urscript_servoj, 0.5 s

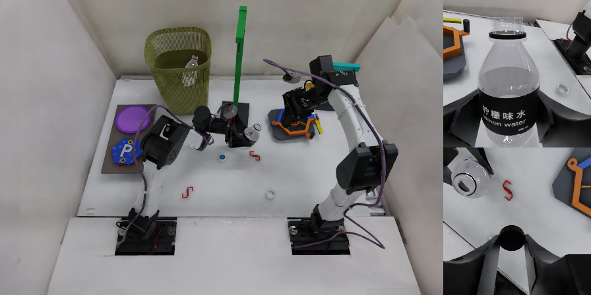R joints 6 97 99 -71 -29 -20, 336 -194 221, 25 51 -82, 56 -77 -31, 31. L joints -30 129 66 75 72 -26, 325 -71 124, -21 -98 6, -94 22 25, 55. Camera -190 44 943, 50 -1 -87, -1 -100 0
servoj([0.1067, 1.6924, 1.7350, -1.2429, -0.5020, -0.3434]) # right
rq_move(168) # right
servoj([-0.5211, 2.2431, 1.1523, 1.3039, 1.2567, -0.4454]) # left
rq_move(99) # left

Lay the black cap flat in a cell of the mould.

servoj([0.0412, 1.8131, 1.6957, -1.1046, -0.3202, -0.3746]) # right
rq_move(204) # right
servoj([-0.4448, 2.0187, 1.0894, 1.1006, 1.2523, -0.3345]) # left
rq_move(214) # left
